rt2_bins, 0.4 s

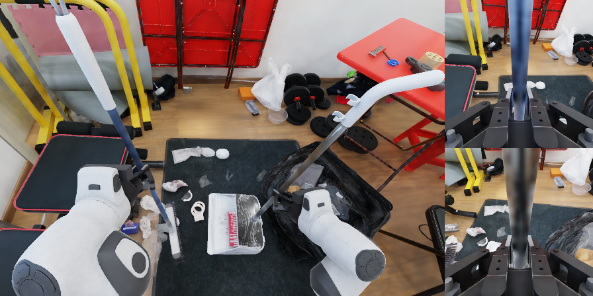R 406 -102 553, 77 10 -63, 10 -99 -4, 18. L 466 329 680, 81 -24 -54, -20 -97 13, 17. Camera 153 220 1197, 57 -20 -80, -17 -98 12

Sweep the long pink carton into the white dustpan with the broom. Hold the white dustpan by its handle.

0 143 127 162 128 130 133 254 123 143 121 127 132 136 255
